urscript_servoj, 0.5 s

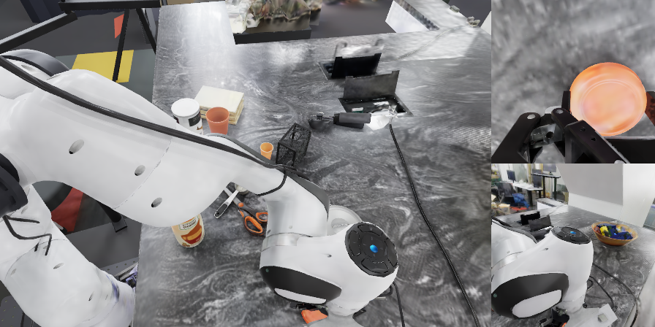R joints 33 7 -56 -131 9 135 -94, 481 -205 11, 0 0 -100, -89 45 0, 72. Camera 284 -285 697, 21 59 -78, 94 -33 0
servoj([0.5778, 0.1298, -0.9844, -2.2862, 0.1645, 2.3611, -1.6362])
rq_move(47)

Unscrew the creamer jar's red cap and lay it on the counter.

servoj([0.5762, 0.1335, -0.9797, -2.2862, 0.1671, 2.3634, -1.6362])
rq_move(0)
